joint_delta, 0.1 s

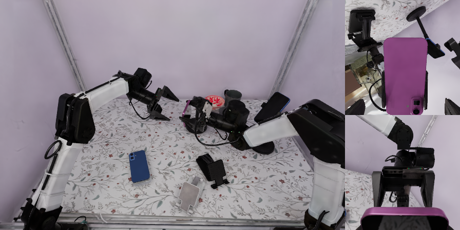R joints 35 111 55 63 -32 -23, 370 -28 234, 38 92 9, 80 -38 46, 71. L joints -26 140 132 -56 68 -90, 408 27 209, -26 -91 -34, 81 -39 44, 94. Camera -174 4 668, 76 3 -64, 2 -100 -2

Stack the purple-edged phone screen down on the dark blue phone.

R501500497497504500485 L494498492517500483501
